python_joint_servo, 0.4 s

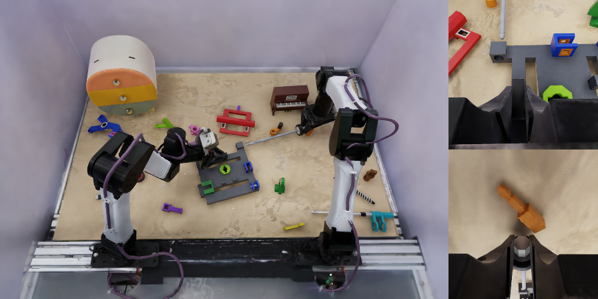R joints -3 139 119 -72 1 70, 450 -303 28, -5 -2 -100, -96 -29 5, 18. L joints -26 114 39 53 46 15, 329 12 46, 26 -93 -25, -96 -27 1, 14. Camera -162 13 966, 49 -1 -87, -1 -100 0
right.servo_j([-0.058, 2.418, 2.077, -1.262, 0.020, 1.214])
right.gripper.move(0.018)
left.servo_j([-0.461, 1.984, 0.686, 0.933, 0.796, 0.268])
left.gripper.move(0.014)

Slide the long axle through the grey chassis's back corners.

right.gripper.move(0.000)
left.servo_j([-0.479, 1.924, 0.663, 0.905, 0.759, 0.332])
left.gripper.move(0.000)
